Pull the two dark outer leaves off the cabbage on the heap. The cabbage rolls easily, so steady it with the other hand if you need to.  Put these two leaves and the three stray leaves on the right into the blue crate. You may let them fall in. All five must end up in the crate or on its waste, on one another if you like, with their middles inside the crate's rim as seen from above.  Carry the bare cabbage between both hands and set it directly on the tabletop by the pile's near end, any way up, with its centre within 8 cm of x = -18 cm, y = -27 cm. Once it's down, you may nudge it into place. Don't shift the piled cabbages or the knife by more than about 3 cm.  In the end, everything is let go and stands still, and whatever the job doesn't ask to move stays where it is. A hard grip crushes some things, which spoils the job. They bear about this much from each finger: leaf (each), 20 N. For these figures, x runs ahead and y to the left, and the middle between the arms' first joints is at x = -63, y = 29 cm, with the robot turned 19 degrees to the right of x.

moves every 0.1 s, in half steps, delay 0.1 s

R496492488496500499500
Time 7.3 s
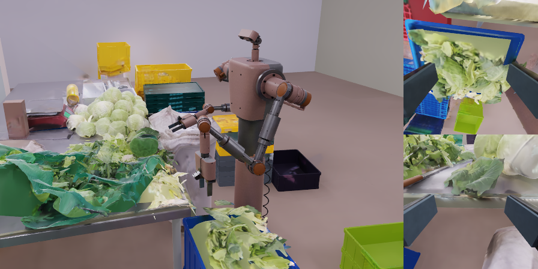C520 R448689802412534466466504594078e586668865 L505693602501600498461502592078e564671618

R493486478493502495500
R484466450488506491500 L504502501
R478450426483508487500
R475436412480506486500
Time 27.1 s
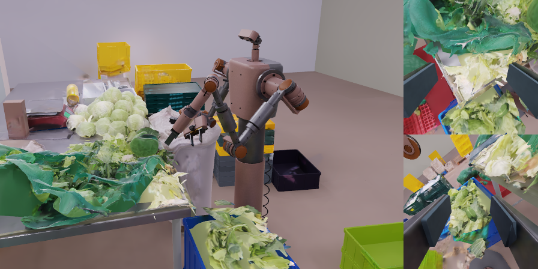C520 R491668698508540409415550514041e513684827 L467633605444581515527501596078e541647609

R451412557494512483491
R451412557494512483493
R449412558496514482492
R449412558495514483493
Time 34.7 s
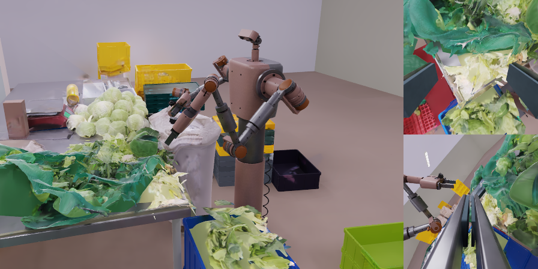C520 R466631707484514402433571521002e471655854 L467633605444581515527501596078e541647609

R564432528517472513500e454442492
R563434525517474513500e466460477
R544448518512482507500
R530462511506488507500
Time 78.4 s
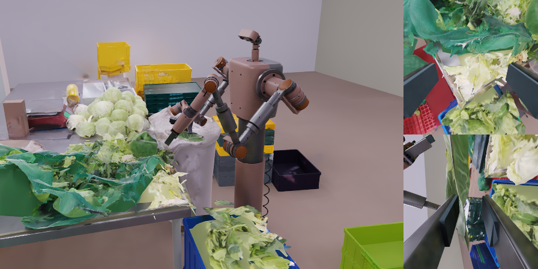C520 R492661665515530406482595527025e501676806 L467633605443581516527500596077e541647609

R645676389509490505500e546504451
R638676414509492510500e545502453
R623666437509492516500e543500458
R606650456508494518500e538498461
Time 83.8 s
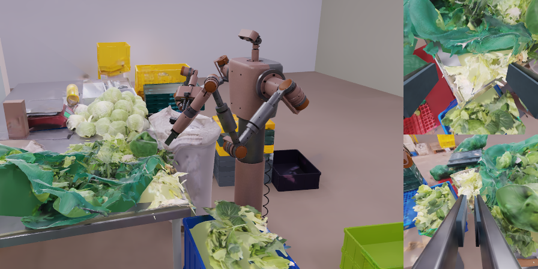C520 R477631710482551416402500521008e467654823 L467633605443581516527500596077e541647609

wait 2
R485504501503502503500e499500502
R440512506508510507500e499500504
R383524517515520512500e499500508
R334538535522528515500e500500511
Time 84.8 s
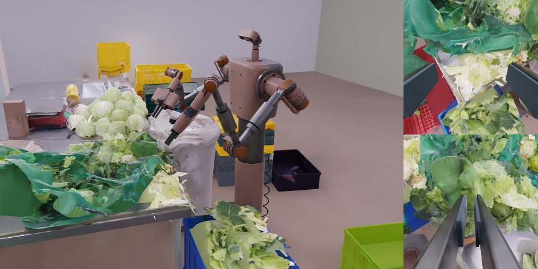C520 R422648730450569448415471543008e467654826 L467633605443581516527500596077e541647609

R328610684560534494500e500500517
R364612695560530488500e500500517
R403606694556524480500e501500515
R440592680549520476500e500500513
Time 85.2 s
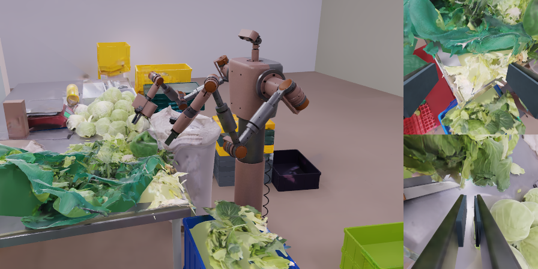C520 R392673773451587498420457542008e467654829 L467633605443581516527500596077e541647609

R465574653541516477500e500500511
R484554613530510481500e499500508
R494532568517506487500e500500506
R499512527507504494500e499500502
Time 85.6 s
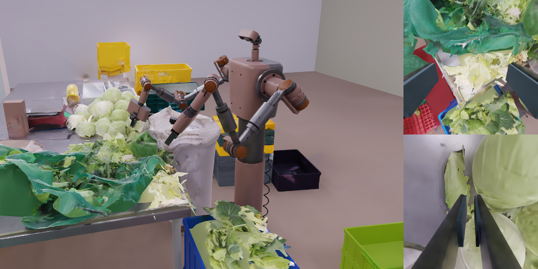C520 R388682793461591517418458539008e467654831 L467633605443581516527500596077e541647609

R500502506
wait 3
R499504502
R499510504
R499512504500498500500
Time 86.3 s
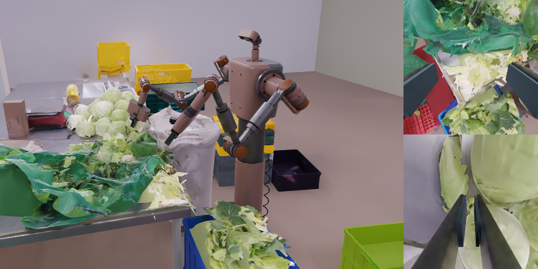C520 R388683794463591518418459540008e467654831 L467633605443581516527500596077e541647609

R498514506
R496514505
R496514505
R499512504e510512495
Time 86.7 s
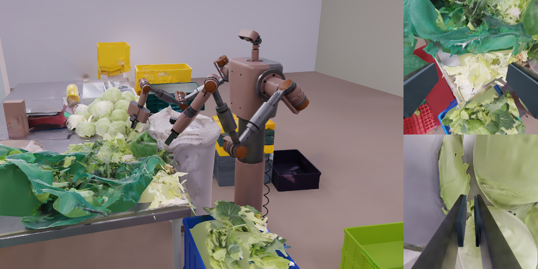C520 R388686795463591518418459539008e468655832 L467633605443581516527500596077e541647609

R499508502e509510493
R497508501
R495510502
R494512504
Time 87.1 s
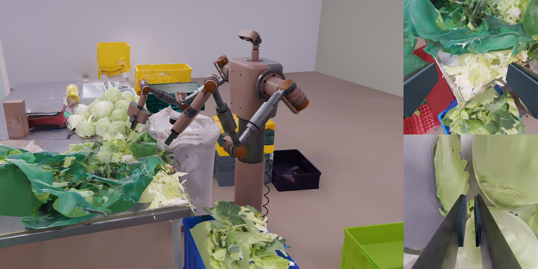C520 R387688796463591518418458539008e469656831 L467633605443581516527500596077e541647609

R492512504
R493510502
R497510501
R500512500
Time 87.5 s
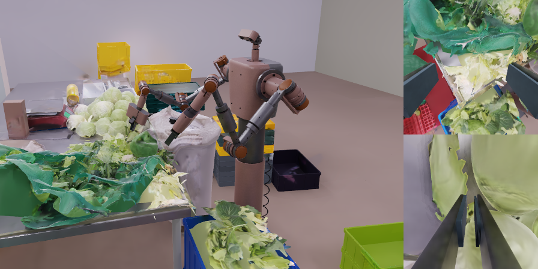C520 R386690796463591518418459539008e470657831 L467633605443581516527500596077e541647609

R500514500
R500514500e511512493
R499514502e511512493
R502516501
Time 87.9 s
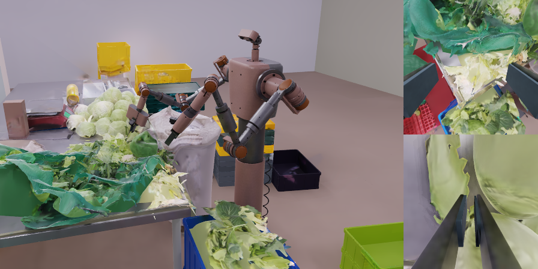C520 R385691797462591518418458540008e470658831 L467633605443581516527500596077e541647609

R500500500
R500500500
R503504499
hold
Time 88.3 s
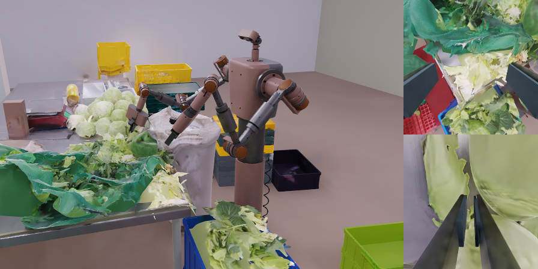C520 R384691797461591518419458540007e471658831 L467633605443581516527500596077e541647609

R507504498
R515506495
R524508492
R529508490
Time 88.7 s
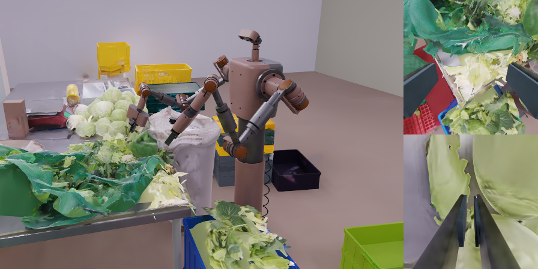C520 R387692796461591518418458539007e472659831 L467633605443581516527500596077e541647609

R535508487
R537504486
R539504487
R539504487
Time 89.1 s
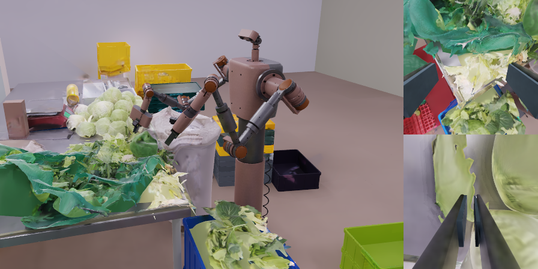C520 R393692793461590518419457539007e474662830 L467633605443581516527500596077e541647609

R524494492
R510484497
R508476479500500500523
R509476463499500502523
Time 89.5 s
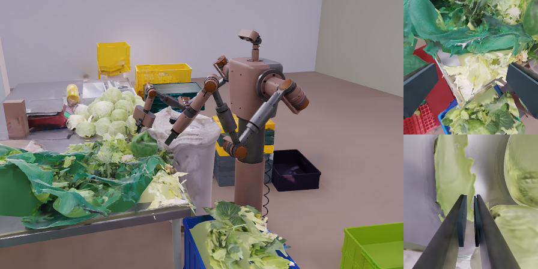C520 R397691791463591518418458539022e475662829 L467633605443581516527500596077e541647609

R510478461499500502508
R509484469
R505490481
R504494482500500500540
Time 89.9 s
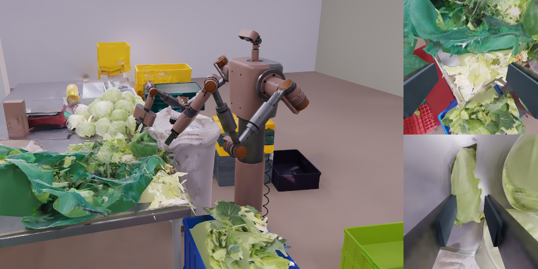C520 R399687785462591517418458539030e474661825 L467633605443581516527500596077e541647609

R504494482500500500540
R504496482500498500522
R503496486
R504498489
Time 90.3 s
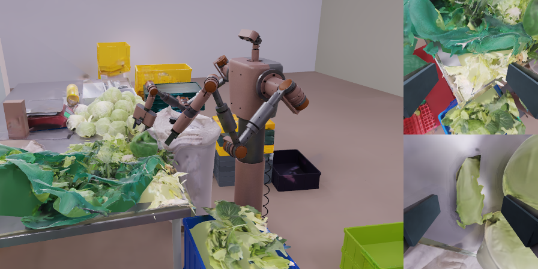C520 R400686781462591517418458539071e474660822 L467633605443581516527500596077e541647609

R504498489
R505498487
R502498490e504502482
R500498496e505502487
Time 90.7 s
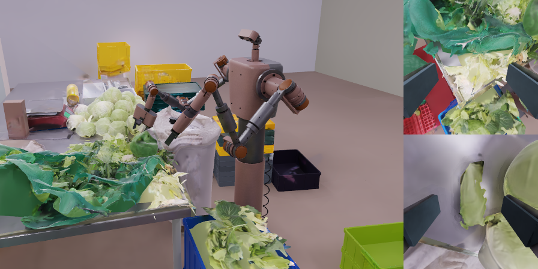C520 R400686779461591518418458539071e474660821 L467633605443581516527500596077e541647609

hold
hold
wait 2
R494510504500502500500
R486520510
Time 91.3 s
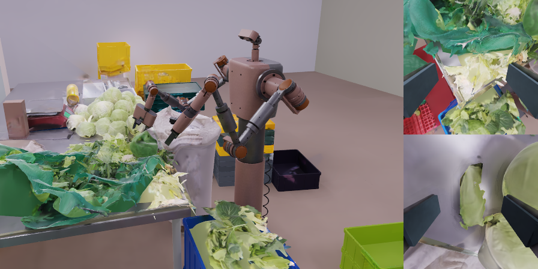C520 R400686779462591518418458539071e474660819 L467633605443581516527500596077e541647609

R481532512501504498500
R479534511
R483532513
R491518507
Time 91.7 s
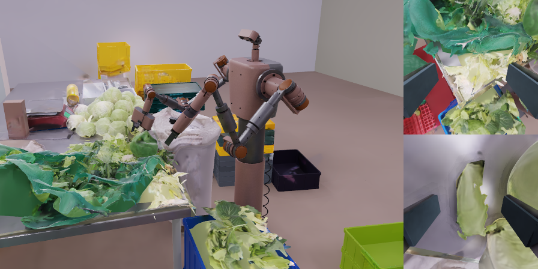C520 R396692781463591518418458540071e475661820 L467633605443581516527500596077e541647609

R494516504
R492516504
R492516504
R495514502
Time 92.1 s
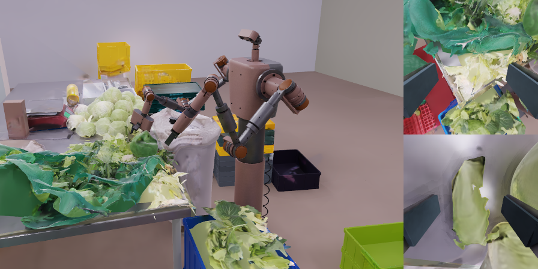C520 R395696782463591519418458540071e475662821 L467633605443581516527500596077e541647609

R494514504
R495512502
R497512503
R497512503
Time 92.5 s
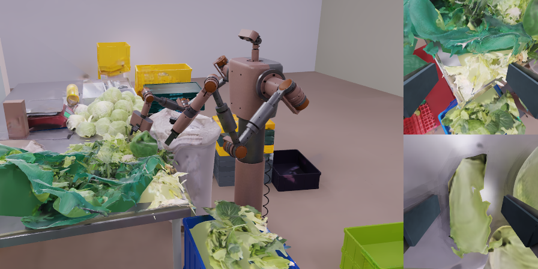C520 R394698782463591519418458540071e475662821 L467633605443581516527500596077e541647609

R497506501499500497495
R498502499499500497495
R500500500500502500495
R500500500500500500495
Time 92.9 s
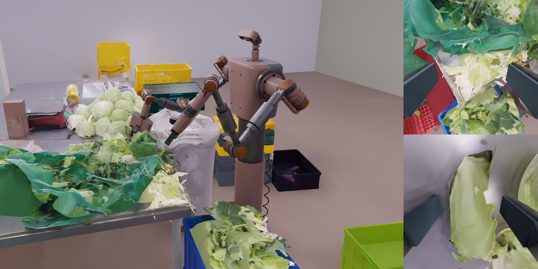C520 R394699783464592518418460541066e476662821 L467633605443581516527500596077e541647609

R500498500500500500495
R500500500500500500495
R500500500500500500495
R500500500500500500495
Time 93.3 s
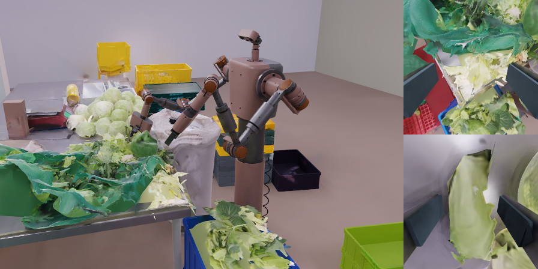C520 R394699783464591518418460541060e476662821 L467633605443581516527500596077e541647609

R500500500500500500495
R500500500500500500495
R500500500500500500495
R500500500500500500495
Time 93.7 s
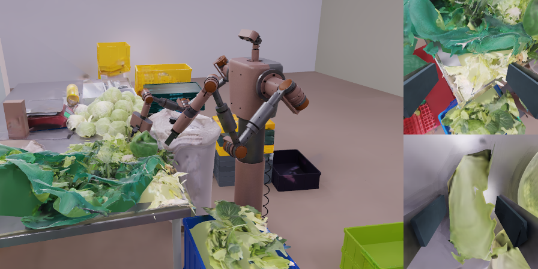C520 R394699783464591518418460541054e476662821 L467633605443581516527500596077e541647609

R500500500500500500495
R500500500500500500495
R500500500500500500495
R500500500500500500495
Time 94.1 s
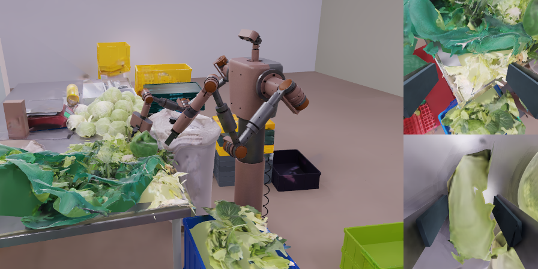C520 R394699783464591518418460541049e476662821 L467633605443581516527500596077e541647609

R500500500500500500495
R500500500500500500495
R500500500500500500495
R500500500499500502495
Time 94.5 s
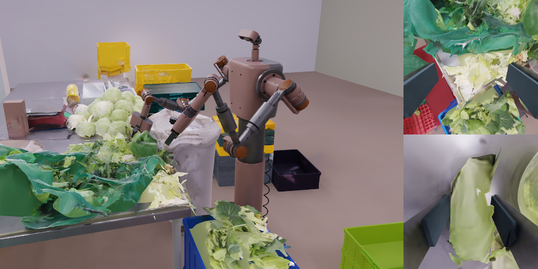C520 R394699783464591518418460541043e476662821 L467633605443581516527500596077e541647609

R500500500500500500495
R498498499500500500495
R500500500500500500495
R500500500500500500495
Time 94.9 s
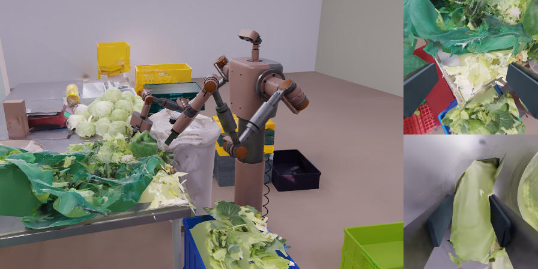C520 R394699783464591518418459541037e476662821 L467633605443581516527500596077e541647609

R500500500500500500495
R500500500500500500495
R499500502500500500495
R500500500500500500508
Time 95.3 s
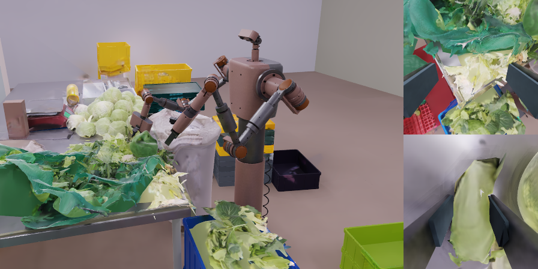C520 R394699783464591518418459541037e476662821 L467633605443581516527500596077e541647609

hold
hold
hold
R503486497
R505470493
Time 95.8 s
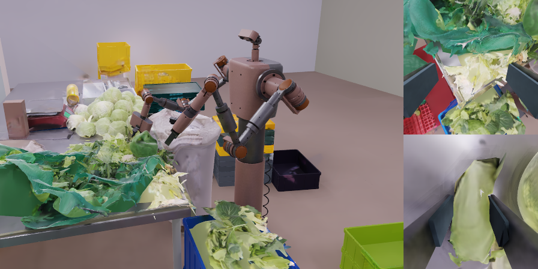C520 R394699783464591518418459541037e475661821 L467633605443581516527500596077e541647609

R508434484
R513408475
R517402466496504505500
R523408461493508508500
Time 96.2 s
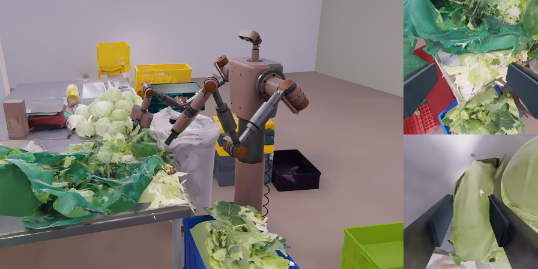C520 R397683779463591518419459542037e472658817 L467633605443581516527500596077e541647609

R531426456485516512500
R538442450479522516500
R541450447477524517500
R543452446477524517500e531514450
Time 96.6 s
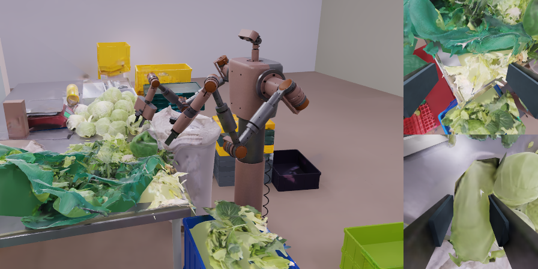C520 R403670769456589512431458559037e473656810 L467633605443581516527500596077e541647609

R543452448477524517500e532512448
R543454446476524514500
R541454447474524512500
R540454449472522511500
